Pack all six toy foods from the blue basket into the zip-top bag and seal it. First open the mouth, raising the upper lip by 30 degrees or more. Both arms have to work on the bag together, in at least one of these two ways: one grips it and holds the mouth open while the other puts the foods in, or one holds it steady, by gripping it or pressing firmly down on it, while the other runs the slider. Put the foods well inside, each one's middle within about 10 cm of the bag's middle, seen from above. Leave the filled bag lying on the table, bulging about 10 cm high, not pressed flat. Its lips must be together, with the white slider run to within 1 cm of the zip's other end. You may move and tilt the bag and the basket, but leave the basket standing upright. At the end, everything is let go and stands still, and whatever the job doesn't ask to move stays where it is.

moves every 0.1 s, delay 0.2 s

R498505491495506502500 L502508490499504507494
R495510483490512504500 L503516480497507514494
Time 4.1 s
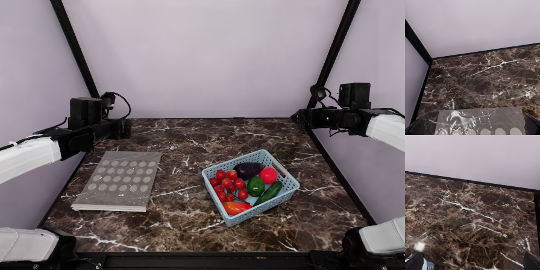C540 R592603403476552582597507524095 L420603396499544590599513495094

R494513475486517506491 L504523470496510520490
R492513470484520507491 L505520466497512523494
R495512468484523508490 L503518466498512525489
R498514467483525508500 L501519467497511526493
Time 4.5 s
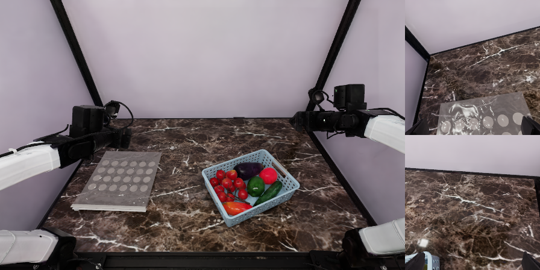C540 R589607398483561578598513512086 L422611387501549587595527484083

R499515467482525508493 L500522467496510527489
R499514467482526507495 L500523467496510527493
R499511468483526507492 L499524467496510527489
R498506470485526507495 L497524467496510527493
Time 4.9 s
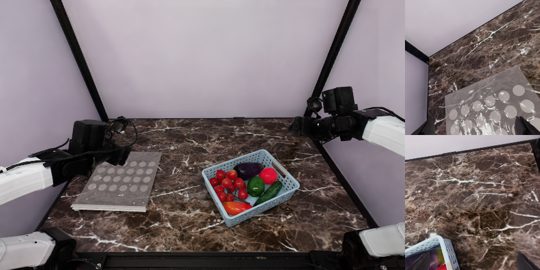C540 R587614389492572568598519492079 L425616378501552586585545472071

R498503472486526507493 L497524467496510527490
R498503472485526507495 L496525467496509527494
R498506471484526507492 L496526467496509528490
R497508471483526506495 L495526467497509528493
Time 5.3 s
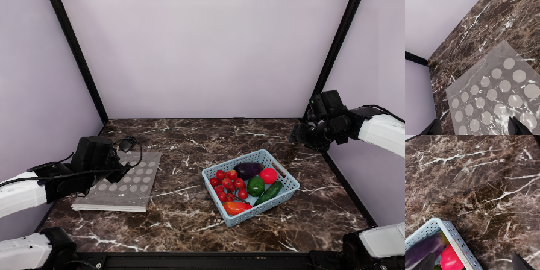C540 R584617380499582557592522469071 L427624368501555583568561459059

R497510469483526506493 L493526467497508528489
R496509469483526505495 L492525468497508528493
R496508469484526505492 L491524468497507528489
R496508469484526505495 L490524469498507528493
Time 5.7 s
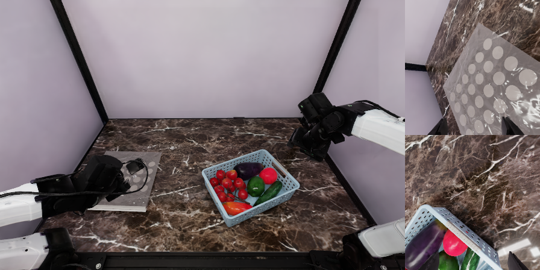C540 R582622372503591541582521446062 L429632357500559581545572447046

R495508468483525506493 L489526468498506528489
R494508468483524506495 L488525470499505527493
R494503476487518505500 L486516480500501520500
R493502478489516505495 L485512484502500517493
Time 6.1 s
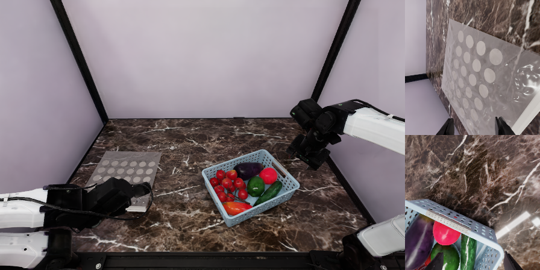C540 R581626364506597525566514427054 L431640346496562578516577439033

R492501480490514505495 L486508486503499514494
R492501481490513505500 L489508486503501514500
R493501482490511504500 L490506488503501513500
R493502483491510503495 L490499495504499508500
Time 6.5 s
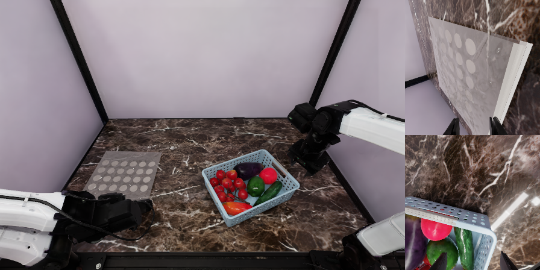C540 R579629358504599514554510416049 L430646340490564576499577436027

R494501484491509503500 L491495500505498504500
R494501484492508503500 L492492503505498502500
R495502484491508502500 L494492504505498502500
R496502484491508502500 L494492504505498502500
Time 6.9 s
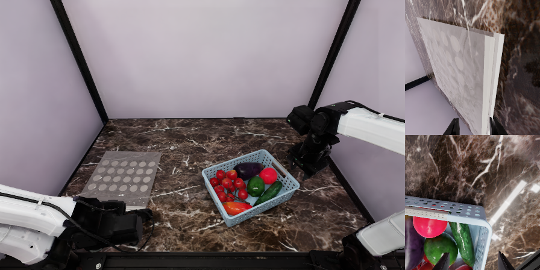C540 R578630356502600509547507412045 L429648338488564576496576436027

R496503483491507502500 L494492504505498502500
R497503484492506501500 L495493503504499502500
R498502486493504500500 L497494503503499502500
R499502488494502499500 L499496502
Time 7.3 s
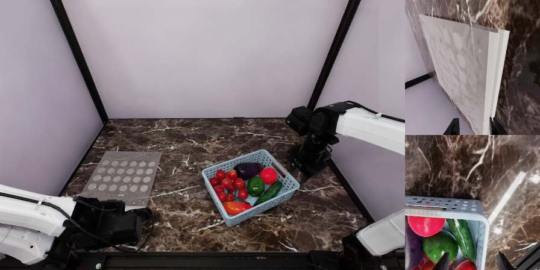C540 R577630354499600506542505409045 L428647339486561578496578438027

R500502488494501499500 L501497501
R500502489495501499500 L502498500
R500502489495501499500 L503499500
R501501490495500499500 L502500500
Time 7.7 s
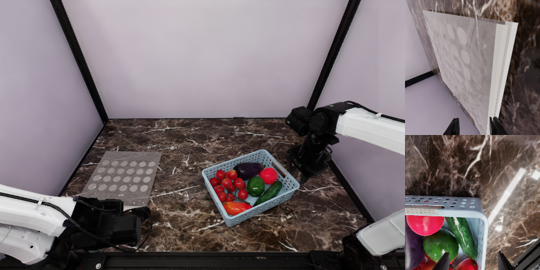C540 R577630353499600504540504408045 L427646339485560579496579439027

R501501493496500499500
R501501496
hold
hold
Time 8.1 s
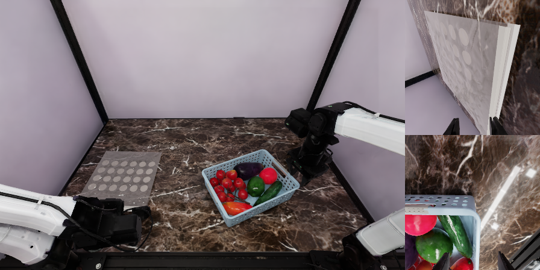C540 R577631351500600500540500408045 L428645339485560579496579439027

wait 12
L501504499501501499500
L501507499
L501509499503501499500
L500512499503501500500
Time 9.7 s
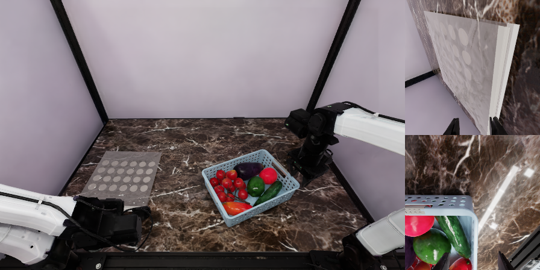C540 R577631351500600499540499408045 L429646339486560579496579439027

L498513499504500500500
L498511500506500498500
L498510501507499497500
L498507502507499497500
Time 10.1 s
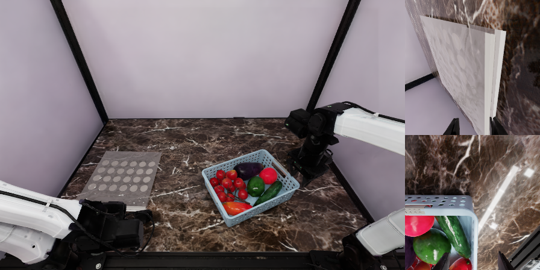C540 R577631351500600499540499408045 L429649338486559579493579439027

L498507502506499497500
L498507502506499497500
L497508502506499497500
L497509502506499497500
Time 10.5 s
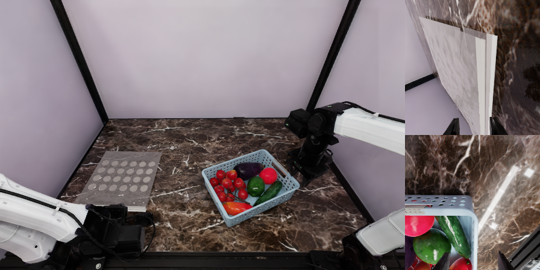C540 R577631351500600499540499408045 L429652338487557581493581442027

L497507502506499497500
L497507502506499497500
L497507502505499497500
L497506502505499497500
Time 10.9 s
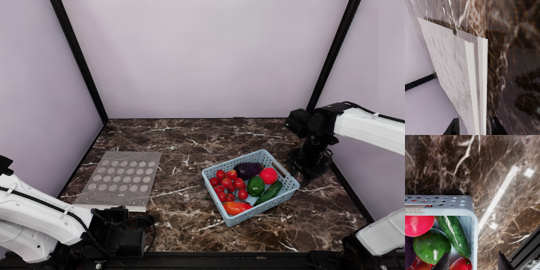C540 R577631351500600499540499408045 L429654338487555582493582443027

L497506502504499497500
L497507501504499498500
L496507501504499498500
L495507501505500498500
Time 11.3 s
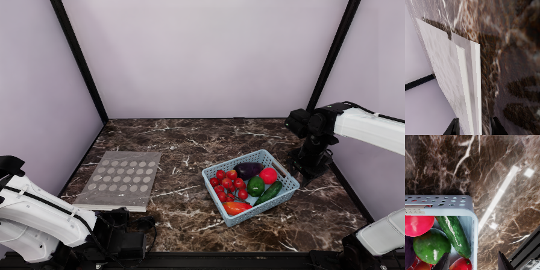C540 R577631351500600499540499408045 L430657338487555583494583444027

L495507502505500498500
L500500500500500500500
L500500500500500500500
L500499499
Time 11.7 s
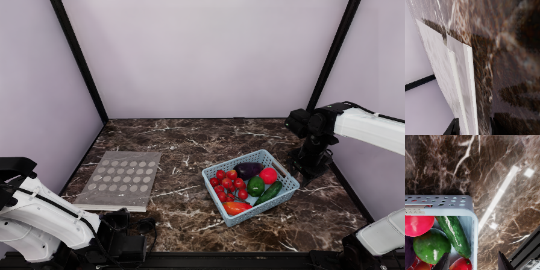C540 R577631351500600499540499408045 L430658339487552585493585447027

hold
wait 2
L497494501500499498500
L494489503500497497500
L494490503500498497500
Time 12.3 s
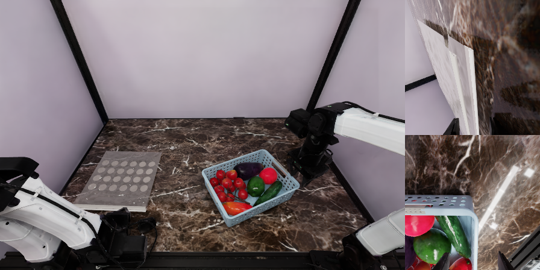C540 R577631351500600499540500408045 L430657339488552584494584447027

L494494502
L494499505
L494502508500498503500
L495502512500498503500
